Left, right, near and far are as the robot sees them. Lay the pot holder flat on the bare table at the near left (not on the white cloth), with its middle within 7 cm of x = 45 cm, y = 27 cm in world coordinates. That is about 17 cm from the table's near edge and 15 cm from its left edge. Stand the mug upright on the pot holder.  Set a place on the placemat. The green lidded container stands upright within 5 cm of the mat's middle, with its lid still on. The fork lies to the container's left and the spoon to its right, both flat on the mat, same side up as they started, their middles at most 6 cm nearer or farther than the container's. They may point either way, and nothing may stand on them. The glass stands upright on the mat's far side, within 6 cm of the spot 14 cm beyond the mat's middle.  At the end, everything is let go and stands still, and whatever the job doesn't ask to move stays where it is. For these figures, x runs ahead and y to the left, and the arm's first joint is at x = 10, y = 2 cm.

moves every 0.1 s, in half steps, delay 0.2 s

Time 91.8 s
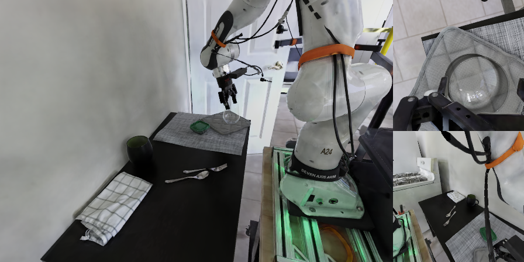C532 R545615483528594480444499417083e561484405

R503518511
R502518513
R502516513
R503516511
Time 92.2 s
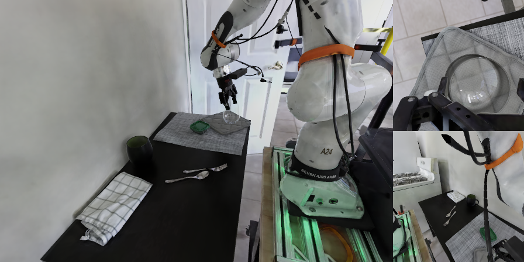C532 R545616482528594480444499417083e561484405

R501510510
R501504510501500498460
R499498509501500498460
R500496507500500500460
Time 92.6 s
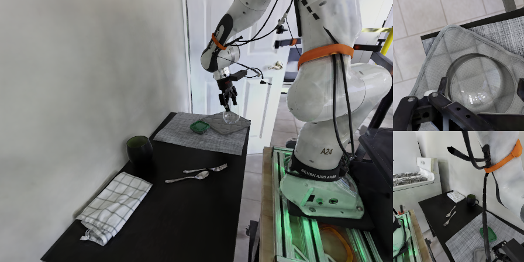C532 R546618483528594480444499417082e561485406

R500496504500500500460
R500496504500500500460
R501496503500500500460
hold
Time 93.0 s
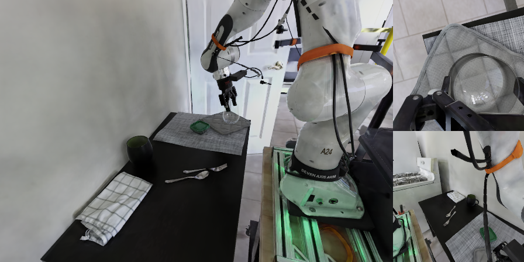C532 R545618484528594481444500417076e561485406

hold
R501496498
R501496498
R502498497
R502498497
R502498497
R502498497
R500498496
R500498496
R499498497
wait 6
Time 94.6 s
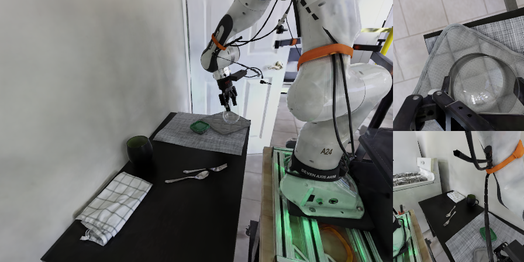C532 R546618484528594480444500417076e561485406

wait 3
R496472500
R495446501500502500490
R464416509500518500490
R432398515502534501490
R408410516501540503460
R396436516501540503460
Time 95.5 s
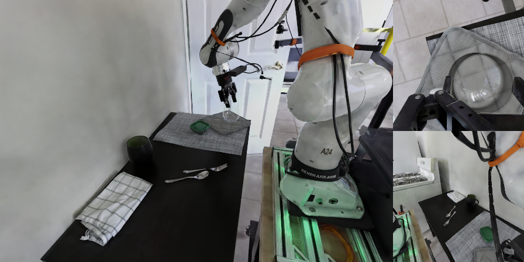C532 R544611485529594479441500419069e561484405

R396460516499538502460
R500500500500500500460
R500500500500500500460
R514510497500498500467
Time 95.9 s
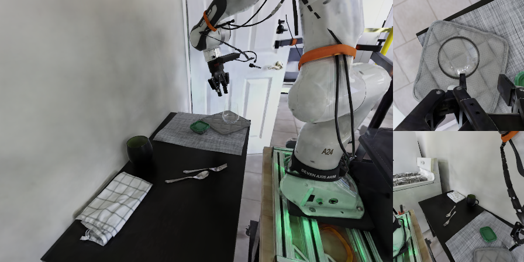C532 R533597486525594477429501430042e560482403

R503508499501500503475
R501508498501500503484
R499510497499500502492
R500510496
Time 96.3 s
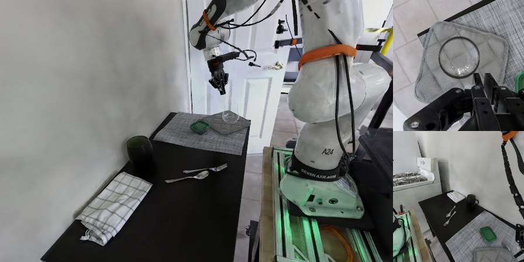C532 R533596487525594477429502430004e560482403

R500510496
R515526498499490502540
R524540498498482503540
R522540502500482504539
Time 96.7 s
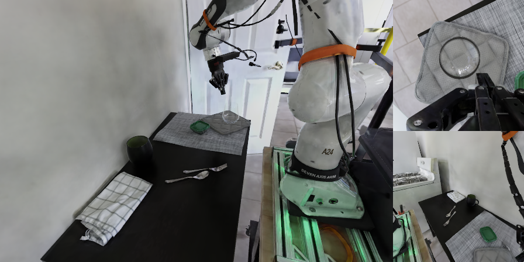C532 R533596487526594477429502430001e560482403

R525542506501482503540
R524538507501482503540
R524538510502482501540
R522534511502482501540
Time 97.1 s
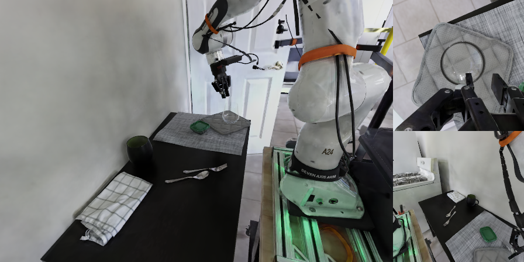C532 R536600486526594476433500426027e560482403

R519532511503484502540
R518530513503486502532
R518528513502486501524
R518528513502488501516
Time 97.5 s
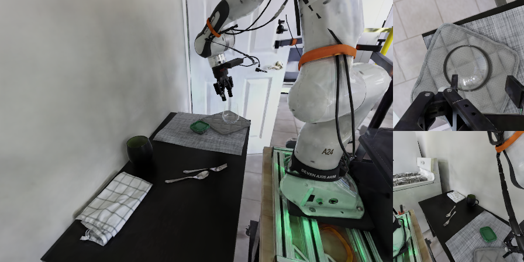C532 R540604485527594478438499421063e560482403

R515526514502488501508
R511524513502490501500
R506520513502492501500
R504516512503494502500
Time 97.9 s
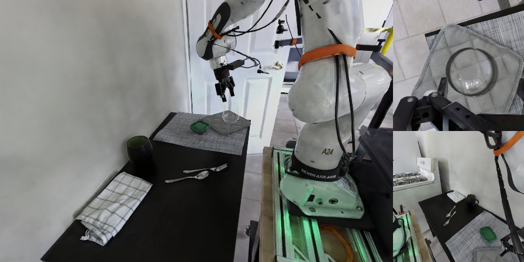C532 R541606486527594479441499419083e561482403

R503514514503494502500
R504512512
R504512512
R504510509
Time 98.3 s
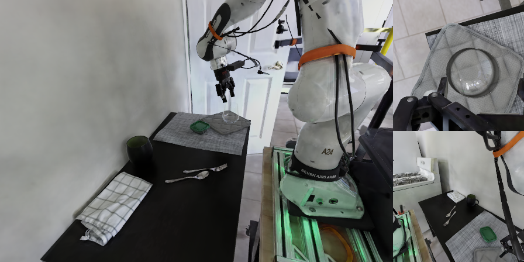C532 R542607486527594479443499418083e561483403

R500508507
R500506504
hold
hold
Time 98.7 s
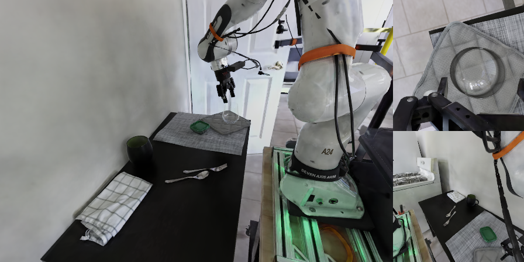C532 R543608487527594481444499417083e561483404

hold
hold
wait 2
R502512497
R504524493
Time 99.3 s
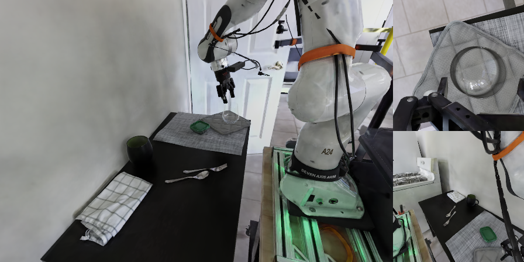C532 R543608487527594481445499417083e561483404

R505528491
R507532488
R509530489
R508526491501502498500
